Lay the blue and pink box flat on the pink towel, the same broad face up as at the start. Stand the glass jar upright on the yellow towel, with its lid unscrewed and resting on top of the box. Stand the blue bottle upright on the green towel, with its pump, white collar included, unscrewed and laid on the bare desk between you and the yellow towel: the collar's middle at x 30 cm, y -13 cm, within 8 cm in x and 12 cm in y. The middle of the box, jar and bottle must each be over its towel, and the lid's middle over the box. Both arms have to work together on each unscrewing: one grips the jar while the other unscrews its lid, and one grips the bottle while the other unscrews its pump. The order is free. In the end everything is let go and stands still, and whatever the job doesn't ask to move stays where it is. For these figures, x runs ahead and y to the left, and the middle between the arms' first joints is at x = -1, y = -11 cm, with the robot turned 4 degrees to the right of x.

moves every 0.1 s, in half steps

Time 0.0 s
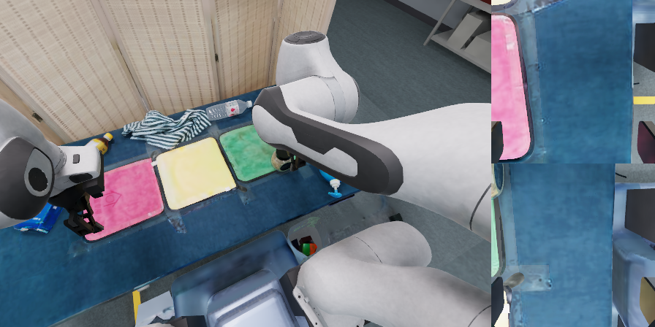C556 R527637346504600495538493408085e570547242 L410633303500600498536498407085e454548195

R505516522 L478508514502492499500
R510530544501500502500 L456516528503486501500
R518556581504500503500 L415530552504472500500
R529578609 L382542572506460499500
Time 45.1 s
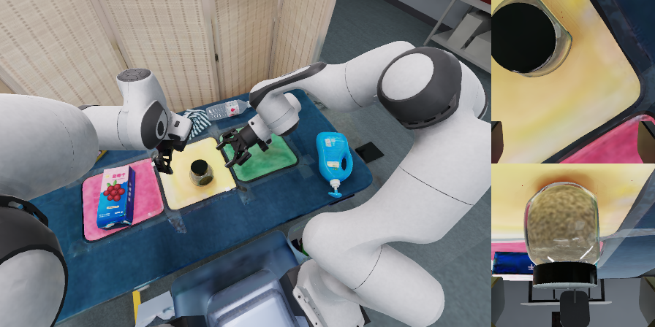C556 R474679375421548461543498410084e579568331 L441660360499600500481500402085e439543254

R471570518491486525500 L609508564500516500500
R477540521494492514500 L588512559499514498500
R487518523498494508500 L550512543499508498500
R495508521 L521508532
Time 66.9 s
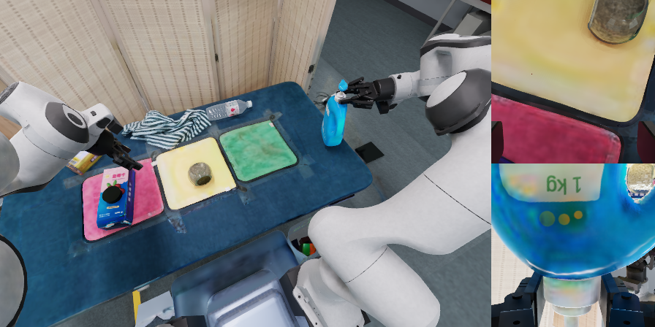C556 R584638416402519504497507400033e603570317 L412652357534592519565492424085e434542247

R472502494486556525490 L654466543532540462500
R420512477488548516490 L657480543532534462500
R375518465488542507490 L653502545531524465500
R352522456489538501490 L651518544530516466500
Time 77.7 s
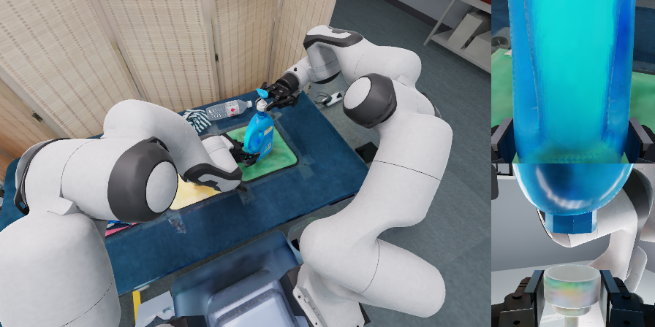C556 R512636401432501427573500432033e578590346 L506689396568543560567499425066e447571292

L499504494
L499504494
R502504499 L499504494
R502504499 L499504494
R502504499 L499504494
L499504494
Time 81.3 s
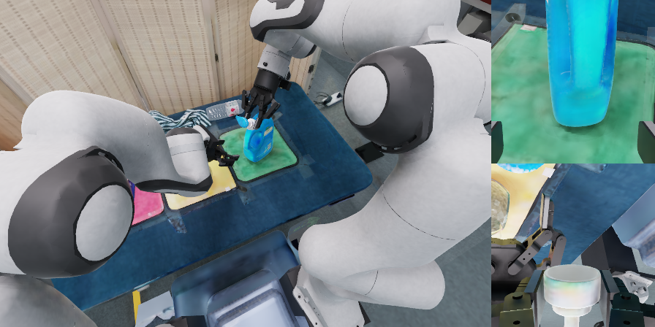C556 R501638379468576443579488439033e556548309 L483671382562560550563500422085e443552271

R434562393552494436490 L375386440470494534500
R437566395549494440490 L372394434470492537500
R446574399544496447490 L368408427468492538500
R454580405539498454490 L366416427470492537500
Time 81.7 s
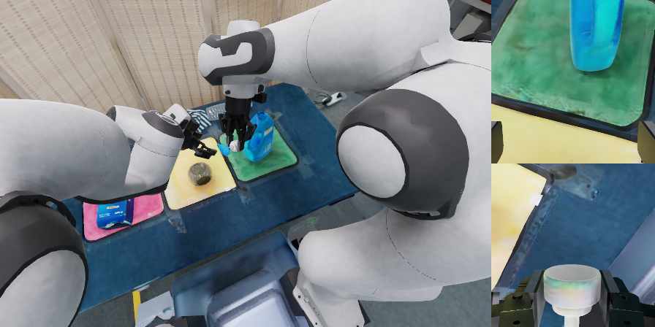C556 R489647362493592461578480441033e547542291 L464655374548578539563500422085e442544254

R457590407533500464490 L366428422469492535500
R460598408529500469490 L364436419469494535500
R461604405524502473490 L361446418469494535500
R458608404520502478490 L361452418470494534500
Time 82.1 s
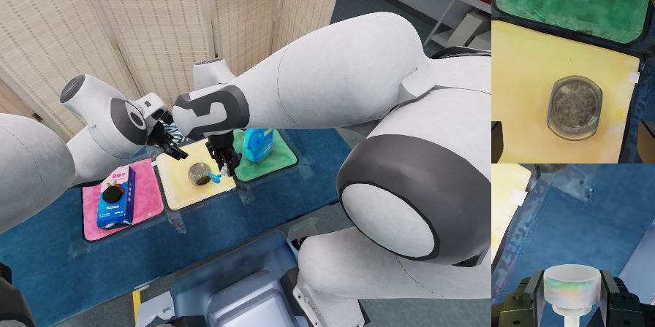C556 R482661347507596472576476439033e544541284 L442646362531592525563499422085e440540240

R455610404519502481490 L363458421470494534500
R452610406518500483490 L364460423471496536500
R447616408516500487490 L367458428471496536500
R443622410514500488490 L368454435473496535500
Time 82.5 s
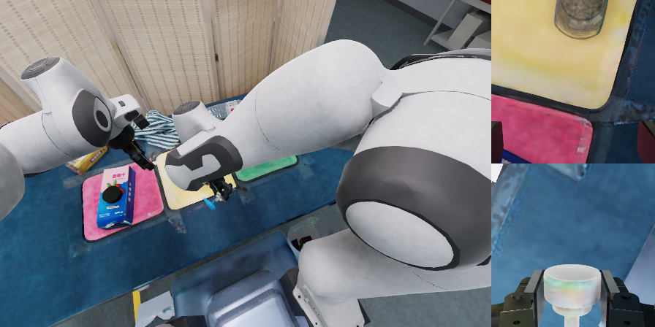C556 R478676333517597481574475438033e541542286 L421642348513599509564499423085e441539233

R450620432510502493490 L387458449477496528500
R456618451 L406462464481496524500
R463606472 L442474485490498515500
R468598487497506504490 L472482503496498509500
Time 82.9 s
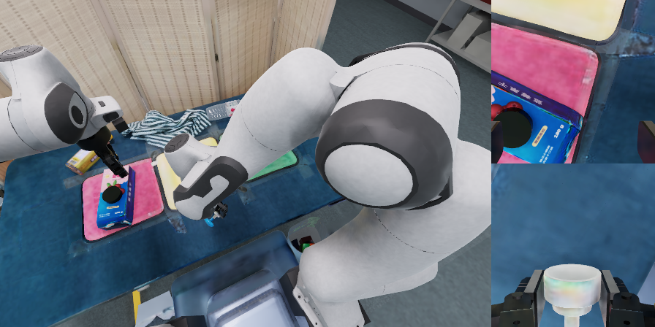C556 R476691326521597485574474438033e538546299 L407638340501600499564499423085e441539231

R469576494497506504490 L490488512
R468558495497504504490 L497490515
R463540495 L500490516
R462528497 L500490516
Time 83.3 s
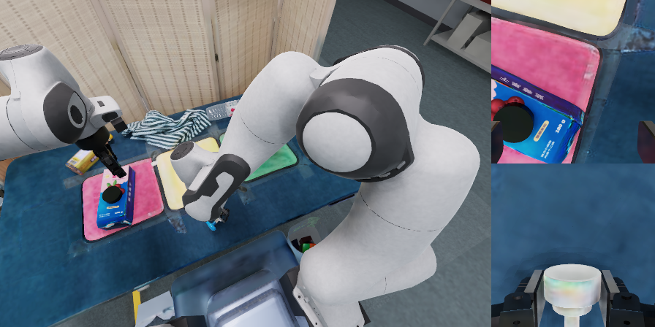C556 R476699326522596483574473438033e536550308 L407637340500600499564499423085e441539231

R464522496502504504490 L500490516
R467518497502504504490 L499494512
R467516497502504504490 L498500508
R467516497503504505490 L498504505
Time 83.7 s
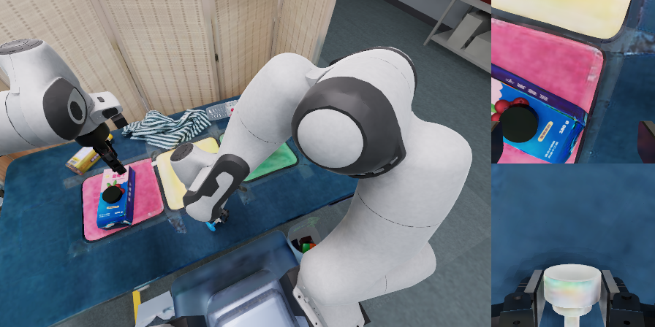C556 R476701326522596483573473438033e535551309 L407636342500600500565500424085e441539231

R467514497503504505490 L497506504
R469512496 L496504502
R469510494500502504527
R470508495500502504527
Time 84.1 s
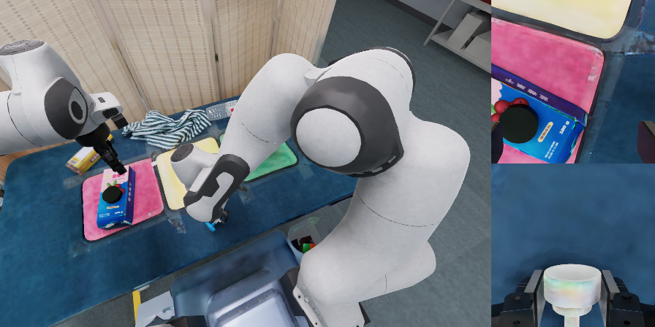C556 R475701326521596484573473438037e535552310 L406637342500600499565499424085e441539232

R470508495500502504527
R472508494500502504520
R478506493499502503512
R488504495
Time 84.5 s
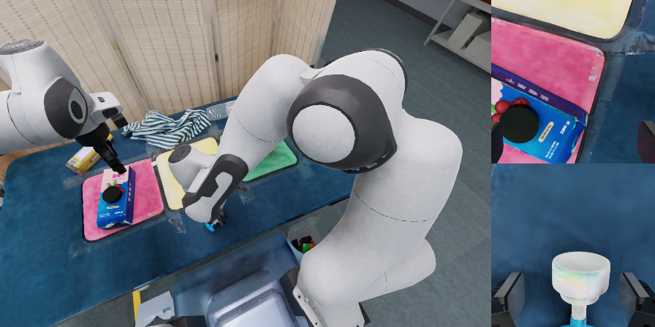C556 R472702325519597484573475437060e534553312 L406637342500600499565500424085e441539232

R495500498
hold
R503496501
R505496502
R505498502
R505498502
R505498502
R505498502
R505498502
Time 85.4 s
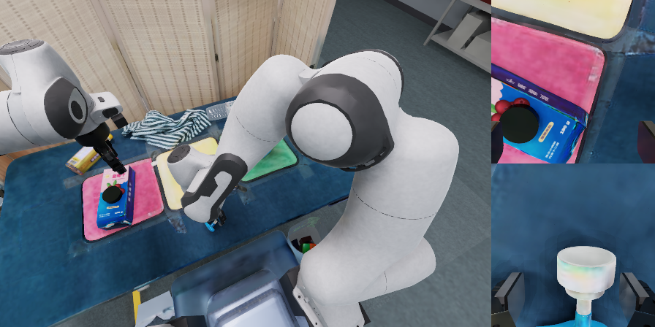C556 R471703325519597483573475437060e534553313 L406637342500600499565500424085e441539232

R504498500
R504498500
R504498498
R504498498
R504498498
R504498500
R504498500
R503498501
hold
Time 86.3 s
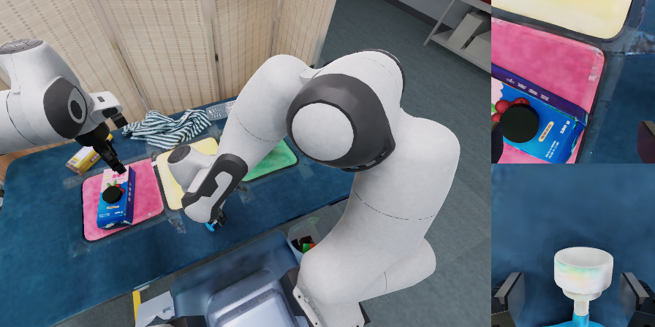C556 R472702325519597483573474437060e534553312 L406636342500600499565500424085e441539232

hold
R500476500
R500454500
R502422499
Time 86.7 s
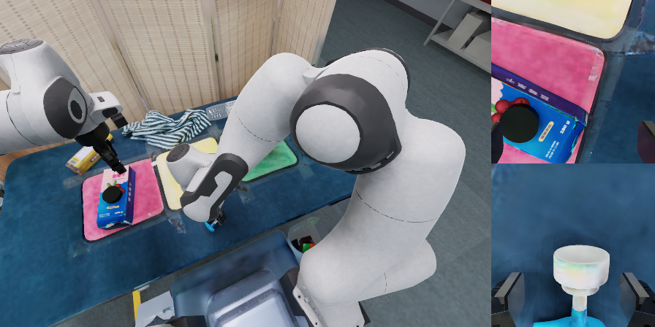C556 R471699325519597483573474436060e535551310 L406636342500600499565500424085e441539232

R502400499
R504384500
R506380499
R508392498
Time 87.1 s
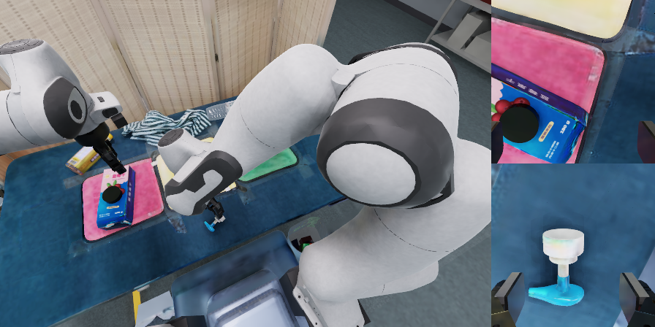C556 R471684325520597483572474436060e538545296 L406636342500600499565500424085e441539232

R506408499
R506440499
R504466498
R500486496
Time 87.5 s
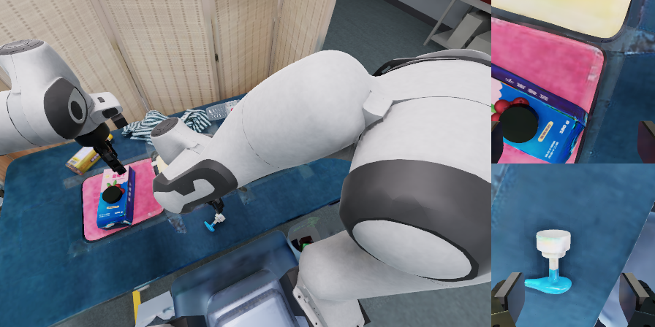C556 R472675326521597486572475436060e540542284 L406636342500600499565499424085e441539232

R497496495495498503500
R494500494495498503500
R493498495493498504500
R493498495495498503500
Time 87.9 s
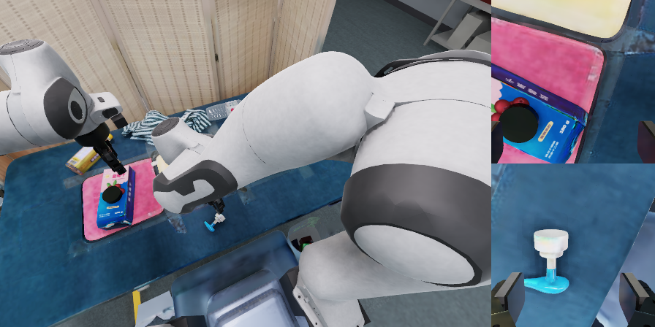C556 R472675325520597485573475436060e540542283 L406636342500600499565499424085e441539232

R494498497
R495498498
R496498500
R496498500
